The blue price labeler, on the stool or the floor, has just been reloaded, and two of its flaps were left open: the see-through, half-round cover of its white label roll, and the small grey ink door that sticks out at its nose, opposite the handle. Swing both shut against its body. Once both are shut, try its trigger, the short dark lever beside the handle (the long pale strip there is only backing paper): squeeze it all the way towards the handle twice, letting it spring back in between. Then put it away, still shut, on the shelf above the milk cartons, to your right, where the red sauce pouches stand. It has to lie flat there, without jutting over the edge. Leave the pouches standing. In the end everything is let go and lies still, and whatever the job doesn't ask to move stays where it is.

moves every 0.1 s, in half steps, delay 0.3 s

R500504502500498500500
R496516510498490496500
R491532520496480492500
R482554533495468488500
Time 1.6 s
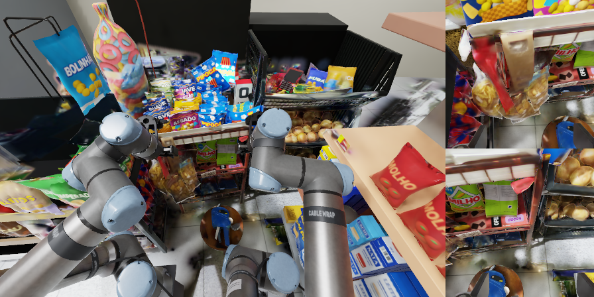C547 R532633373499588548600499503088 L441632368497588547600501506088

R474580543493454482500
R466604550491440478500
R457626554491428474500
R449646554489416469500
R440664549490408467500
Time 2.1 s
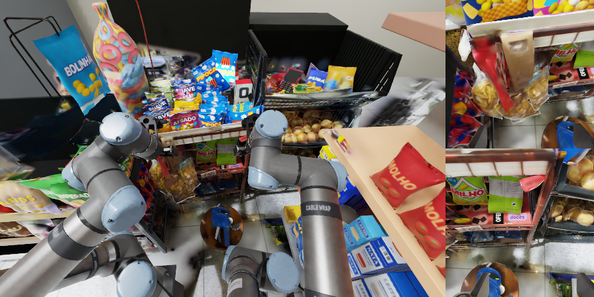C547 R529641378497589546598494518088 L441632368497588547600501506088

R432678541490400465500
R425688528490396465500
R421694514492392466500
R418696500492392468500
R419694486493392470500
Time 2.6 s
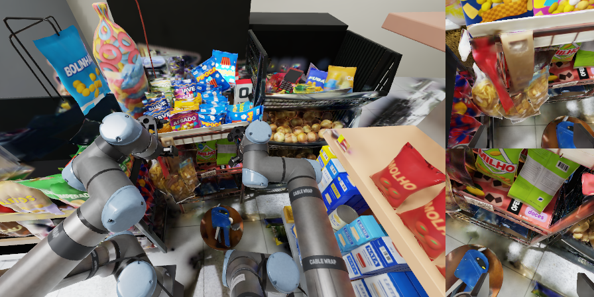C547 R521664385493592539578481560088 L441632368497588547600501506088

R421686472493396472500
R428676462493400474500
R434660455495406476500
R442642453495416480500
R452620454497428484500
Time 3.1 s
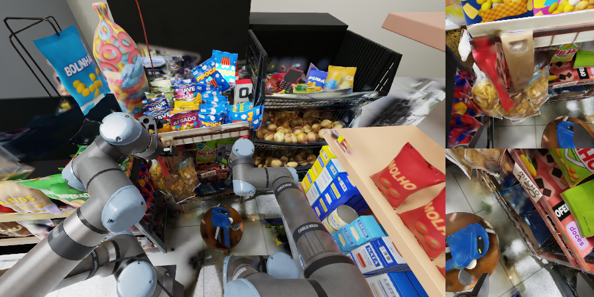C547 R510690385489595530536475590088 L441632368497588547600501506088

R462596458497442488500
R473570469496458490500
R483544479498472494500
R489526487498484496500
R494514494500492498500
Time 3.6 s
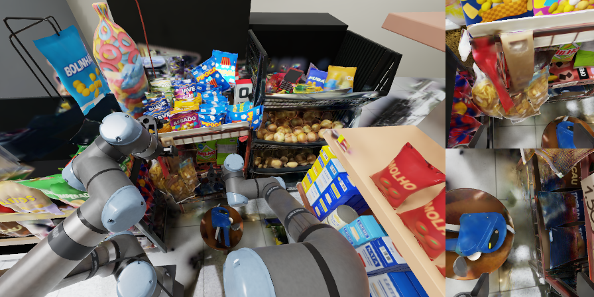C547 R502711378488597523491476597088 L441632368497588547600501506088

R496508496
R498504498
hold
hold
hold
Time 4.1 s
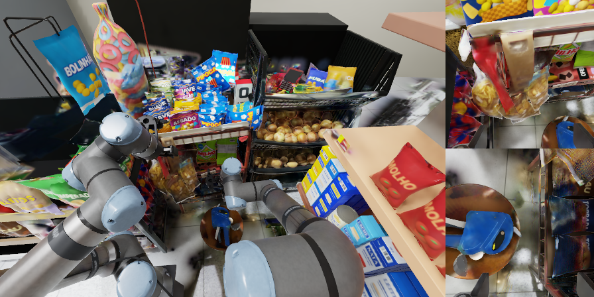C547 R500714376488597522484477596088 L441632368497588547600501506088

hold
R498506504500496500500
R493522514498486498500
R485546527498472496500
R472576541498454494500
R462608550498438494500
R455638554498424492500
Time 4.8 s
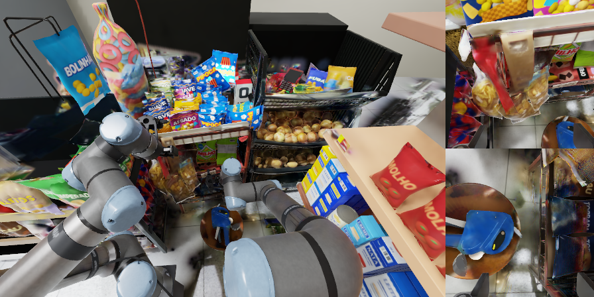C547 R500716377488597521482477596088 L441632368497588547600501506088

R449662552498416492500
R450678546498410492500
R450682534498412494500
R455676522498418496500
R461654512500430498500
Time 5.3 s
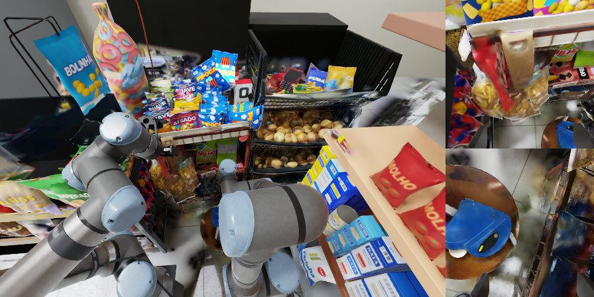C547 R494735384485598515447480583088 L441632368497588547600501506088

R472620505500448498500
R482578503500466500500
R490546502500480500500
R494524502500490500500
R496510502
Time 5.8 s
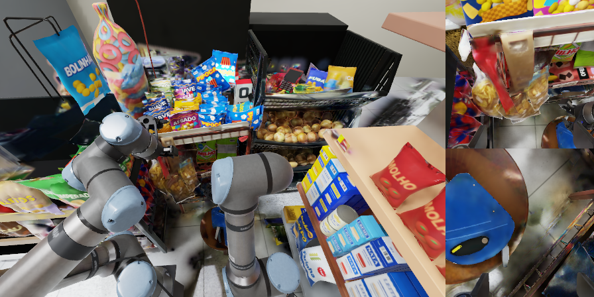C547 R488757387483598509422481560088 L441632368497588547600501506088

R498504502
hold
hold
hold
hold
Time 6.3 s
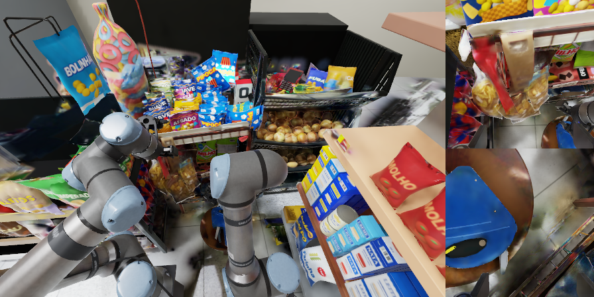C547 R488761387483598507418482554088 L441632368497588547600501506088

hold
R500498500500498500500
R500498502504488498500
R502496502506476496500
R502494506510462492500
R504492508515446489500
R504488510517432487500
R503486512521422485500
R503484514521414483500
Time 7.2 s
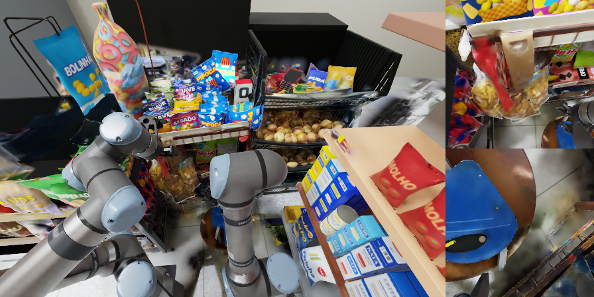C547 R487761387483598508413481547088 L441632368497588547600501506088

R503484514521410481500
R503482514521410479500
R503482514521412479500
R503484514519418481500
R503484514517426483500
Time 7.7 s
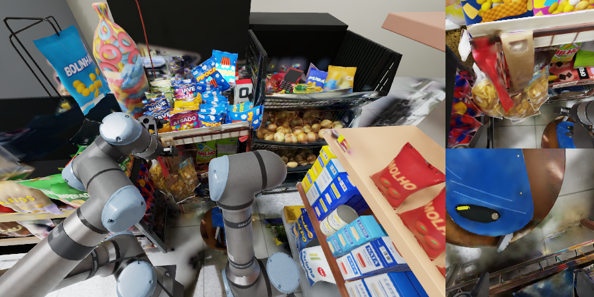C547 R488759389487598512401486507088 L441632368497588547600501506088

R502486510513438485500
R502490508509454488500
R502492506506470492500
R500494504504484494500
R500496502502492498500
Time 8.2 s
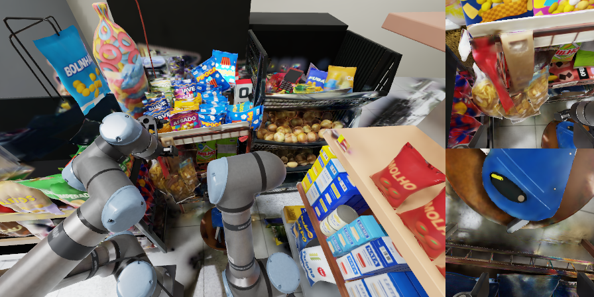C547 R488757391491598516406496466088 L441632368497588547600501506088

R500496502
hold
hold
hold
hold
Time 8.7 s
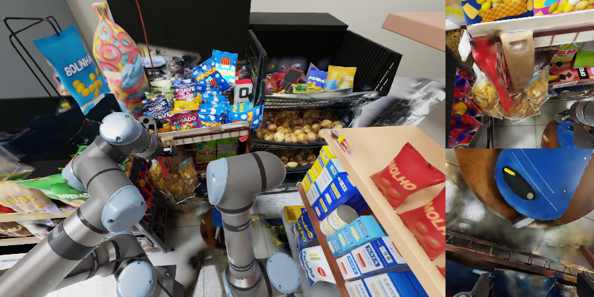C547 R488757391491598517410500457088 L441632368497588547600501506088

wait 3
R500512500500500500460
R500524500500500500460
R500534500500500500460
R502544498
R502546498500500498460
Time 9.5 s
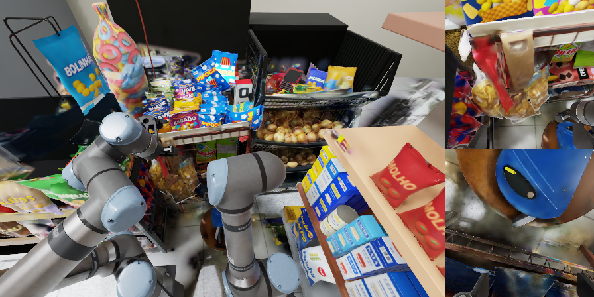C547 R488756391491598517410500457088 L441632368497588547600501506088

R502548498500500498460
R500548498500500498460
R500548498500500500460
R498548500500500500463
R500548500500500500478
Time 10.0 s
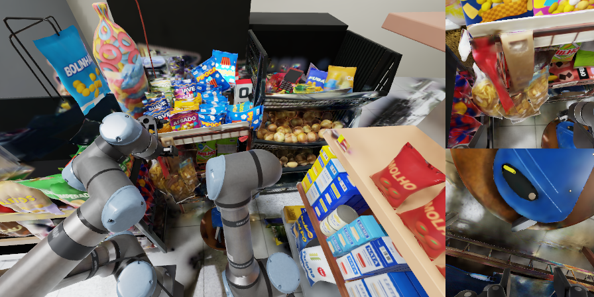C547 R488762391491598517410500457043 L441632368497588547600501506088

R500550500500500500490
R500550500498498500493
R500550498
R500548498
R502548498
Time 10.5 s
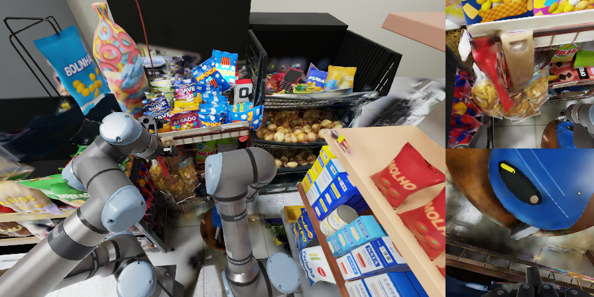C547 R488769392492598518410500457002 L441632368497588547600501506088

R502548498
R510542494
R519536489
R527526485
R535518480
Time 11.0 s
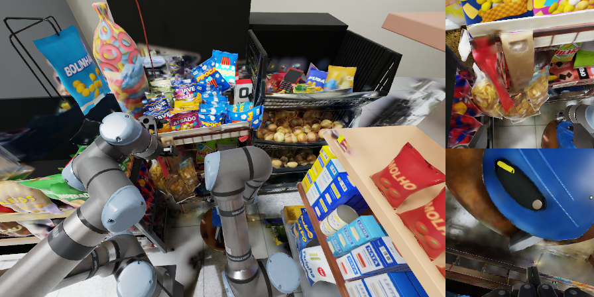C547 R489776392491598517410500456001 L441632368497588547600501506088

R537512478
R539508476
R537506474
R537504470
R534504468
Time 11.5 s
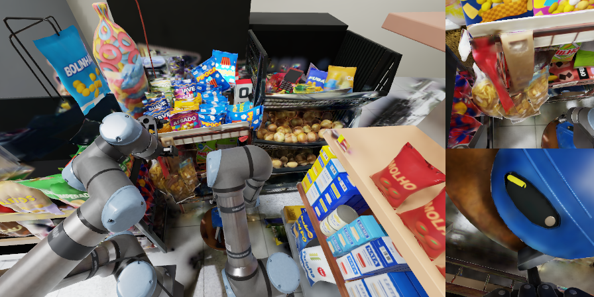C547 R493779389491598517410500456001 L441632368497588547600501506088

R532502465
R523502473
R515500477
R507500480
R502492490
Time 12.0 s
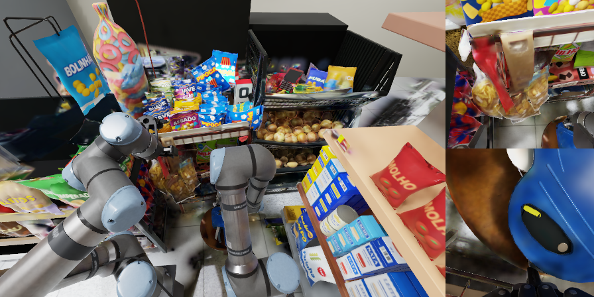C547 R498779385491598517410500456001 L441632368497588547600501506088

R502482500
R502474504
R502468504
R500462502
R500460500
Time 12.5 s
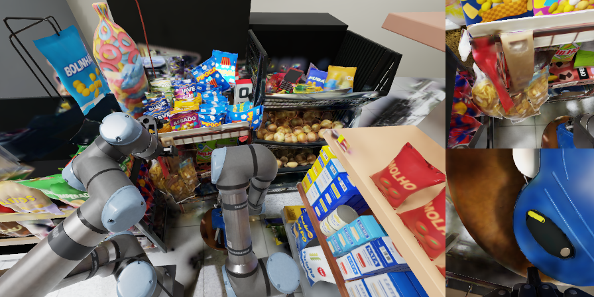C547 R499779383491598517410500456001 L441632368497588547600501506088

R500460498
R500458496
R500470496
R500480496
R500488496
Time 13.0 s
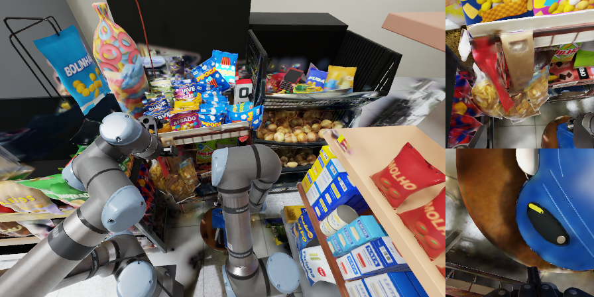C547 R499772384491598517410500456001 L441632368497588547600501506088

R500494498
hold
hold
hold
hold
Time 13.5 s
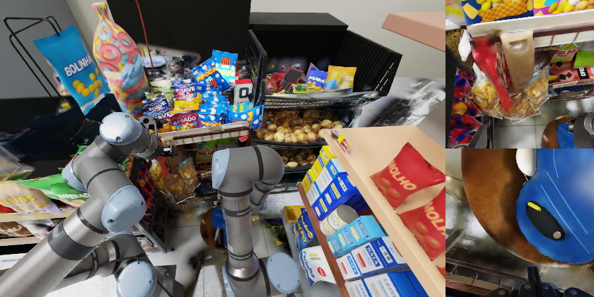C547 R499770384491598517410500456001 L441632368497588547600501506088

hold
R521504475494506498500
R570508411478522497500
R623510324458542494500
R655506241440558493500
R627504272448550494500
R608494253446552495500
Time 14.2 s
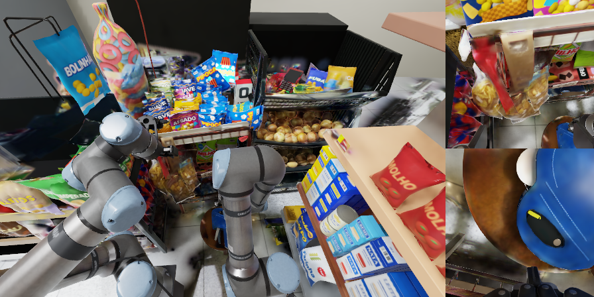C547 R504770378493599512408498460001 L441632368497588547600501506088

R574490289456544496500
R549490346468532498500
R529492399478520499500
R515496445488512499500
R507498474494506500500
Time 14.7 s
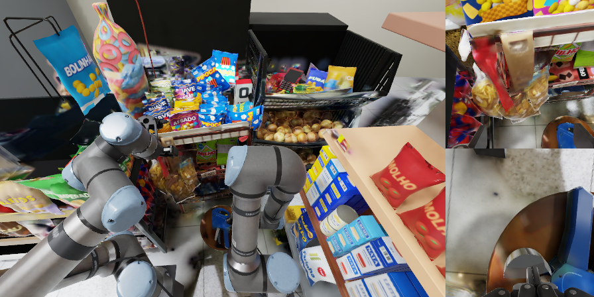C547 R522770343496599486401494487001 L441632368497588547600501506088

R503500488
R502500496
hold
hold
hold
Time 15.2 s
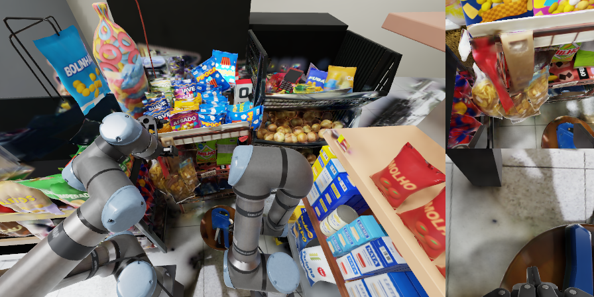C547 R523770336495598482401493492001 L441632368497588547600501506088

hold
R500512502
R502522502
R504534504
R504540504
R506544506
R506544508
R509538518
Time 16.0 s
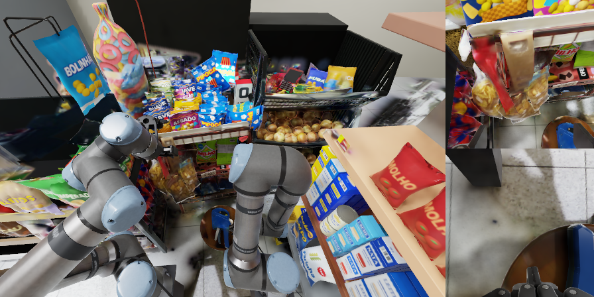C547 R524772336495598482401493492001 L441632368497588547600501506088

R511530527
R512520535
R512512539
R512506543
R512504543
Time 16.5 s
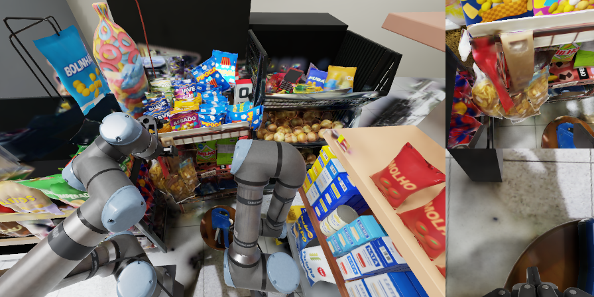C547 R525778339495598482401494492001 L441632368497588547600501506088

R512502545
R510500547
R506500548
R502500548
R496500548
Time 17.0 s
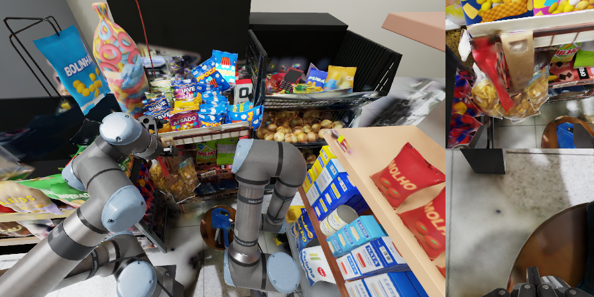C547 R527779344495598481401493492001 L441632368497588547600501506088

R490500546
R484500545
R480500543
R474500541
R468500537
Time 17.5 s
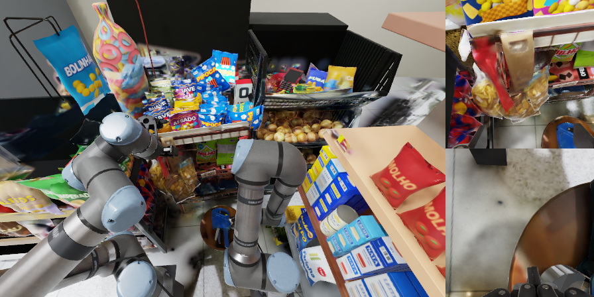C547 R527779352495598481400494492001 L441632368497588547600501506088

R464500534
R463500530
R469500523
R473500513
R476500503
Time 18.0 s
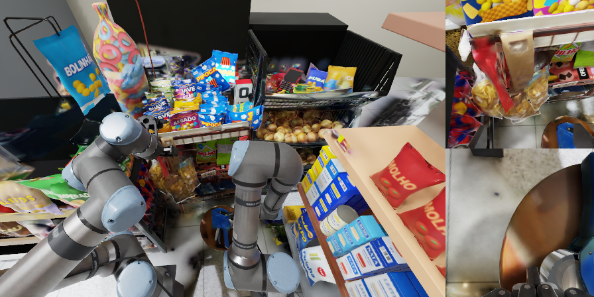C547 R523779358495598482400494492001 L441632368497588547600501506088

R486492497
R496484498
R500476498
R502468498
R502464500
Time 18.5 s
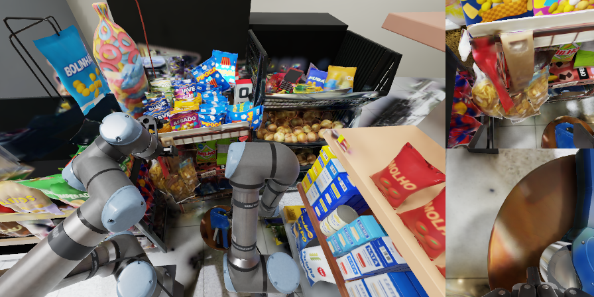C547 R520778359495598482400494492001 L441632368497588547600501506088

R500462500
R498462500500500500540
R496462500500500500540
R496470498500500500540
R496480498500500500540
